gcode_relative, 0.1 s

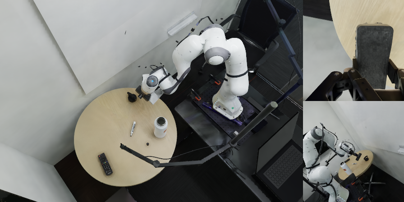R 409 398 173, 34 -6 -94, -15 98 -12, 48. Camera -226 870 1582, 35 -30 -89, -65 -76 0

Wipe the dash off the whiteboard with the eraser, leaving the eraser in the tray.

G91 G1 X15.0 Y-4.8 Z18.4 A-1.3 B-4.5 C1.2 S8.0
